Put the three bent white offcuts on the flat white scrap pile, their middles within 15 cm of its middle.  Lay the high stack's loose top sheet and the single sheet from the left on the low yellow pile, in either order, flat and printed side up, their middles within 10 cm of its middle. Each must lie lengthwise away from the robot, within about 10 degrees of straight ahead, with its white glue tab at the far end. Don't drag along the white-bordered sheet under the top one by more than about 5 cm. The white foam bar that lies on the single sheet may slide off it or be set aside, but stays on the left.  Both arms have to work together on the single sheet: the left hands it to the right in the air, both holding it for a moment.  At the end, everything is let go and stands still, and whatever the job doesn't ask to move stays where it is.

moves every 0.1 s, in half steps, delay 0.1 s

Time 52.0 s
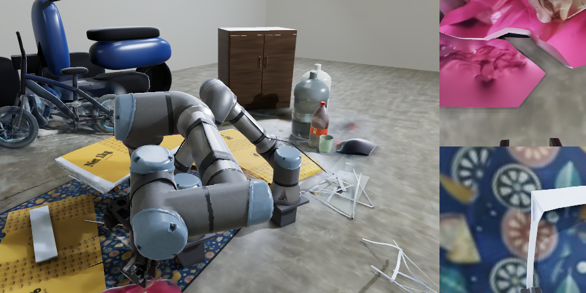C525 R421736540504599485481486403004 L461642377485598510552499585029

R500474500
R500454500
R497436501
R496442500
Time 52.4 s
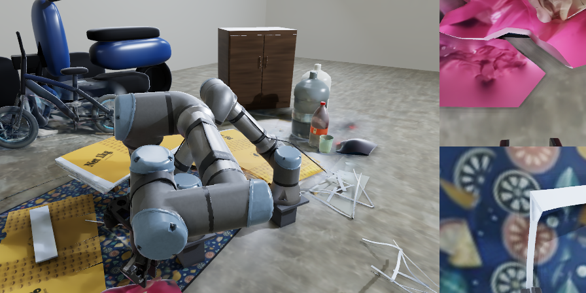C525 R421734540506599485481487403004 L461642377485598510552499585029

R496456500
R496472500
R496482500
R496486500
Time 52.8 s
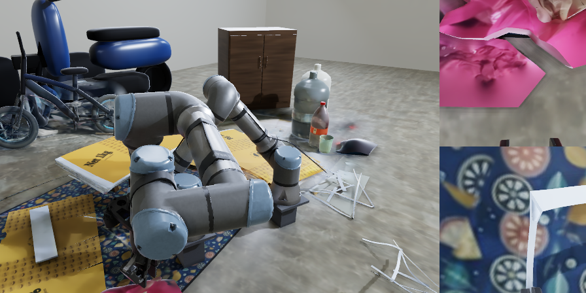C525 R421730540506599485481487403004 L461642377485598510552499585029

R496490500
R497494501
hold
hold
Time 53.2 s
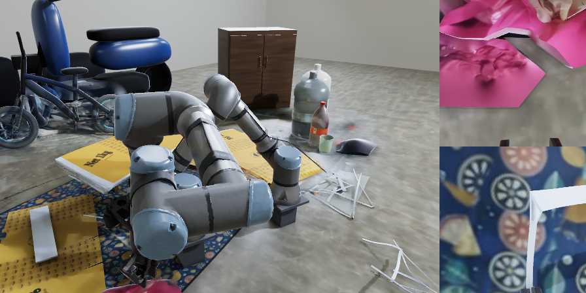C525 R421728540505599485481486403004 L461642377485598510552499585029

hold
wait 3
R537504547500484500496
R572506595500468500496
R605504636500454500496
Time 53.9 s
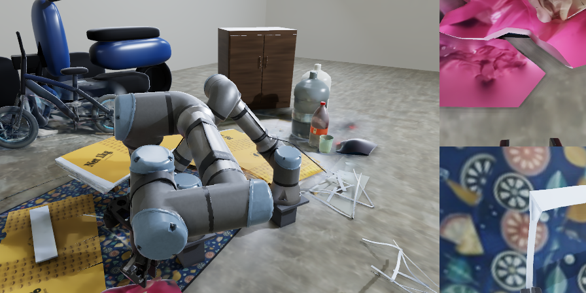C525 R422728541505599485483486403004 L461642377485598510552499585029

R626500664499444502496
R636496668499442502496
R639492665499442502496
R629488646500448500496
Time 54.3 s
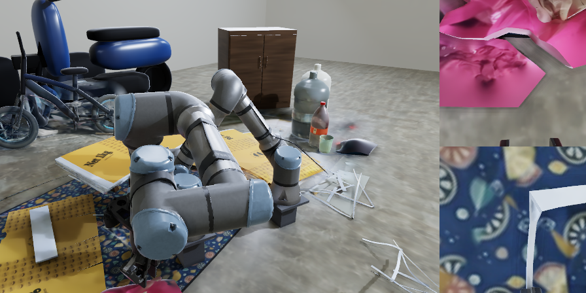C525 R438729562508599487506486401004 L461642377485598510552499585029

R621484630500452500496
R613480616500456500496
R610478608500460500496
R616468608500460500496
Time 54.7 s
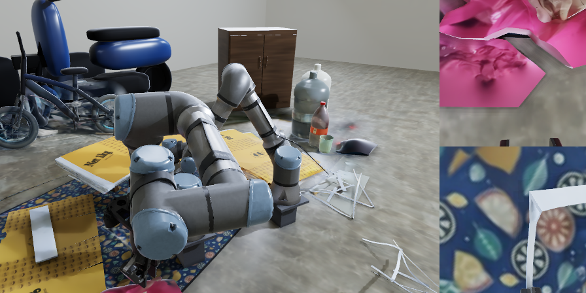C525 R451727576510599488524486404004 L461642377485598510552499585029

R622458611500460500496
R637438617500460500496 L480510507499500497500
R649420624500460500496 L461520512498500493500
R659408625500462500496 L438530521498498488500
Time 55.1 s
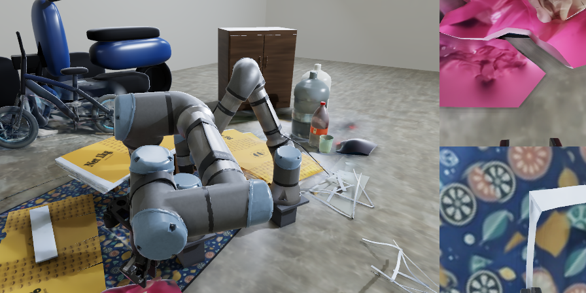C525 R467721591512599490542486410004 L460642377486599510552499585029

R667400626500464500496 L424538528497498486500
R672396624500466500496 L413544534496498483500
R678394622500466500496 L405548540495498481500
R681396619500468500496 L400552546493498480500
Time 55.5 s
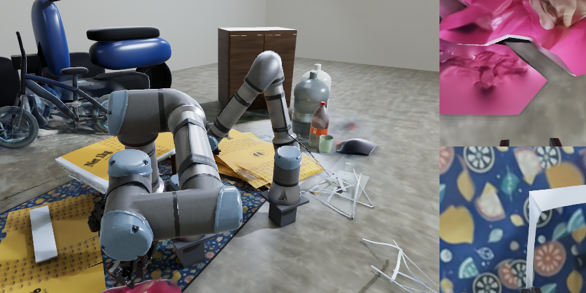C525 R484711605513599492553486416004 L452646380491599509552497585029

R685398614500470500496 L398554552492496482500
R691404610500474500496 L395556558490496481500
R697412606501476498496 L393558563488496482500
R706424599501478498496 L393558569486496481500
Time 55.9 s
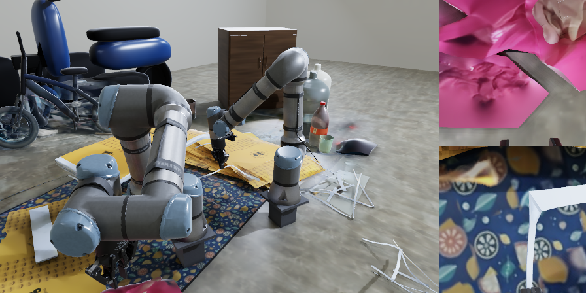C525 R506698620514599494563486424004 L440653386499600506550496586029

R713434593501480498496 L393560576483494483500
R665454567500486500496 L420544561486496486500
R614470543500492500496 L446530543490496492500
R567484522 L471516525493498495500
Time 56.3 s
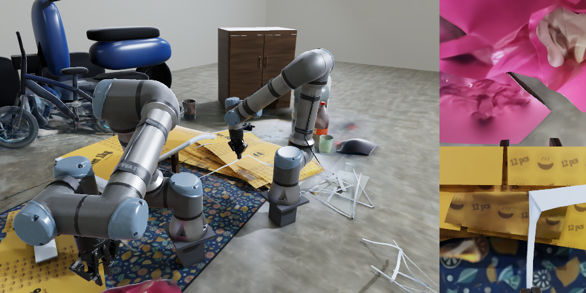C525 R529690631515599495569486429004 L428660394506600500549497587029

R535492510 L486508514
R516496504 L493502506
R508498501 L497500503
hold
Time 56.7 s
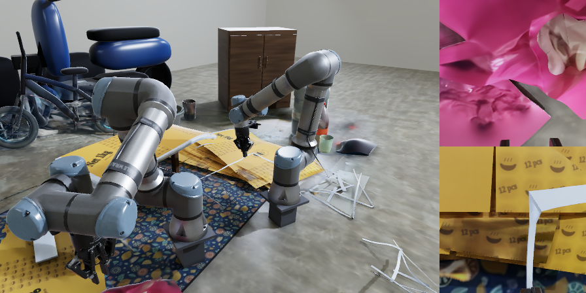C525 R535689633514599495570486430004 L425661396507600498548498588029

hold
hold
hold
R551492514500498500496 L477516521495500496500
R605484529 L454530544490498494500
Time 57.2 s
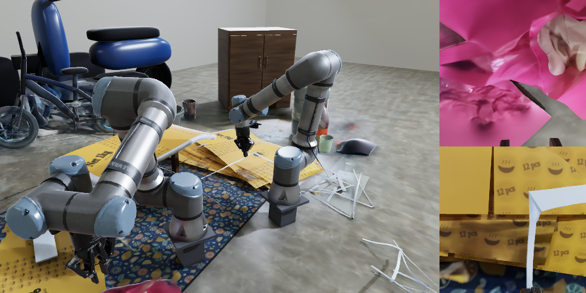C525 R536689633515599495570486430004 L425661397508600497548499588029

R659478537 L434544569484496492500
R697476539 L421552585480494492500
R719478533500502500496 L419556597475494492500
R732482527500504500496 L418558605474494494500
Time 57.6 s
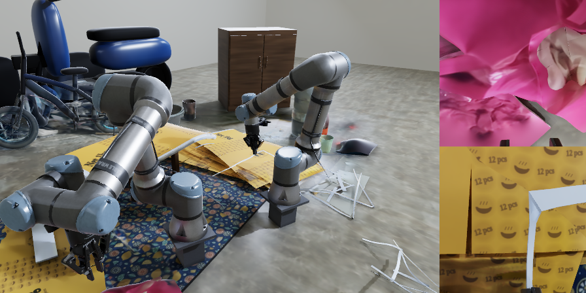C525 R552686637515599495571486431004 L418666403511599492547502588029

R738486519500508500496 L423558612472494495500
R739488511500512500496 L429556614471494497500
R742494503500516500496 L436554617470494501500
R741498499500518500496 L444552620471492503500
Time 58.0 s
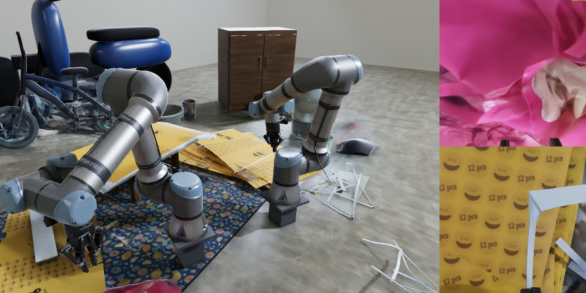C525 R584684640514599494568486428004 L407673418514597480544513589029

R741504494500522500496 L452550621469492507500
R741512490500524500496 L458548621470494510500
R740520487500528500496 L467546620470494512500
R740528485500530500496 L474544619471494514500
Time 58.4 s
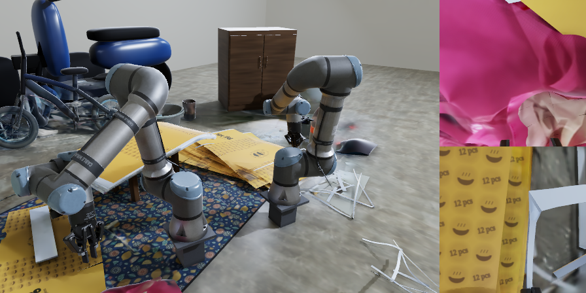C525 R609685640514599493562486423004 L402679431512594469542523588029

R738540485500532500496 L482542616472494517500
R737550482500534500496 L488540611474494518500
R731562482500536500496 L496538608475494520500
R726572482500538500496 L501536606477496521500
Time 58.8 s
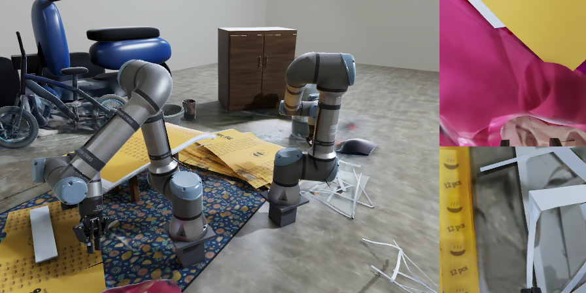C525 R638689638513599491551486415004 L399684445507591458538536585029

R707586483500536500496 L508532600478496523500
R689598485500532500496 L512530595480496524500
R641624487500524500496 L517528588482496525500
R598646492500516500496 L519526583482496525500
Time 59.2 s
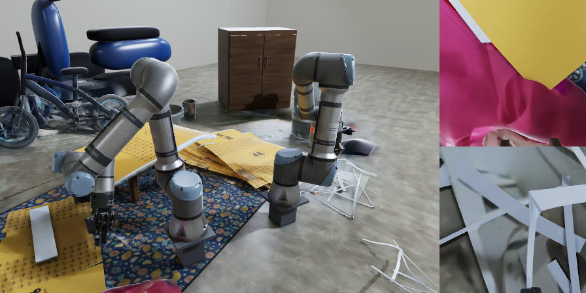C525 R663698637511599489538486409004 L400688457500586450532548582029

R559634493500510500496 L521522577483498526500
R531612497 L523520572486498525500
R516582498 L526518564488498525500
R507556498 L527516558490498524500
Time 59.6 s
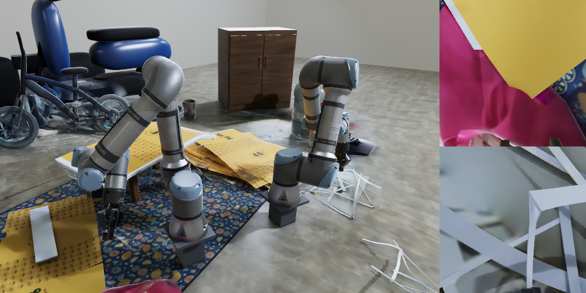C525 R672715636511599489533486407004 L403691468490582443525557578029

R503536499 L520512542493498519500
R503522499 L515508527496500511500
R503512499 L509506516498500506500
R503508499 L505502509
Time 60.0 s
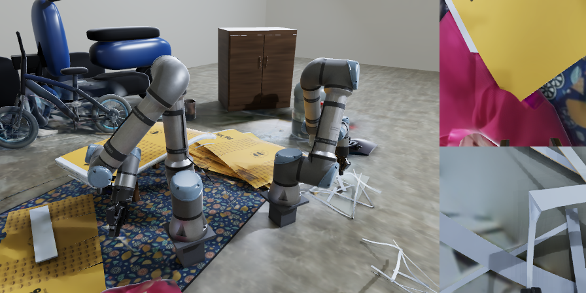C525 R672719636511599489533486407004 L405692472485579441520561577029

R500504500 L503502503
hold
hold
hold
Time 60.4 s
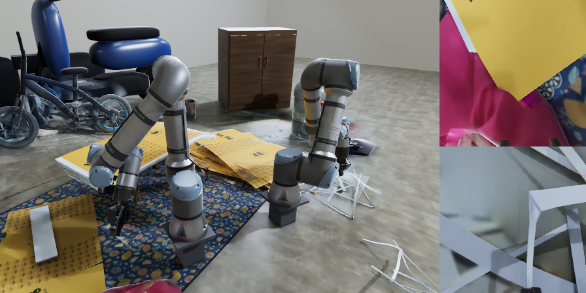C525 R673719636511599489533486407003 L405692473485579441520561576029

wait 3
R500500500500500500540 L482526484479510509520
R500498500500500500540 L467554470461522517520
R500494500500500500540 L453578456441532524539
R499488502500500500540 L445594448431538528539
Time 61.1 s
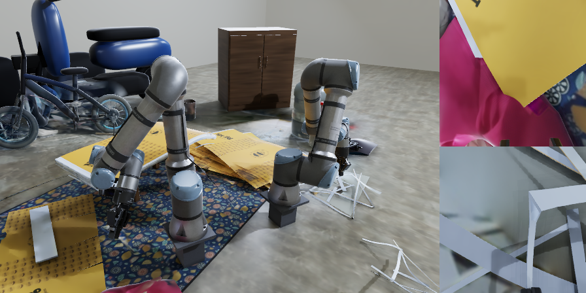C525 R673720636511599489533486407009 L403695471480574436521567571035

R496460505500500500531 L447598449431538528540
R496460505501500498517 L462578461445530524534
R494436509 L462582459446528522523
R491402512 L469584464457522517519
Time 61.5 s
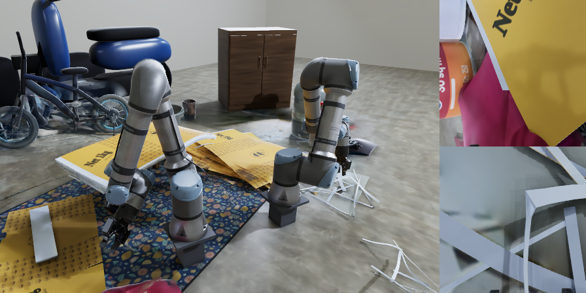C525 R672716636511599489533486407044 L396707465461551423521586546078

R487370516 L475588466464518514509
R469354572524500494540 L482590469475512509500
R452350627545500490540 L488590471485508505500
R429350674565498489540 L488572465490504503500
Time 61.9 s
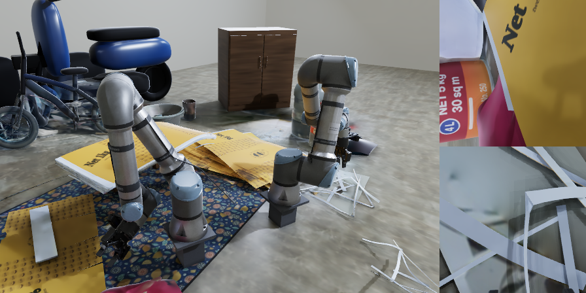C525 R670704639512599491533488406044 L393717461453538420519592534086

R412352702578498488540 L488556461
R389352704585494493531 L485536451
R374350699585494497517 L483522444
R358350685585490503500 L481514439
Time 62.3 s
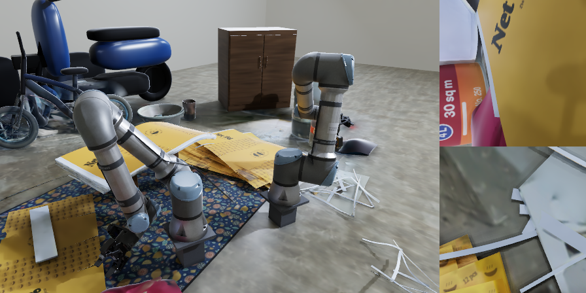C525 R661687662517597520533514407084 L392724457452536420518593531087

R345350669583488507500 L480508436
R333354649579486512500 L479506434
R323358632575482517500 L479504434
R314366611571480522500 L482504448
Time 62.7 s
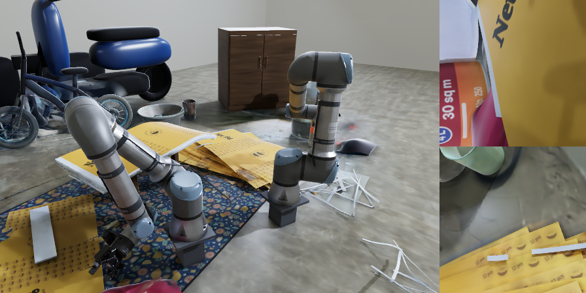C525 R643669683513584553537545419087 L389725449452535420518594530087

R308372594568478525500 L487502463
R302384572562476529500 L493494486493500502480
R297392555558474532500 L498486506484502502480
R296404537553470534500 L500478522475502503460
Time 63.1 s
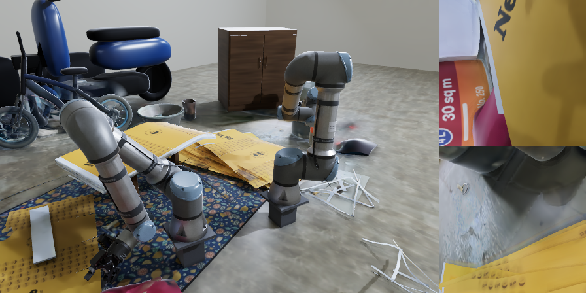C525 R617653696498564577537572441087 L387725444452534419518594529087

R293412523549468534500 L505474532469502503460
R293424506546466536500 L506474535466502504460
R295434492542466536500 L506474535468502505460
R297446475537464538500 L505480530473502504460
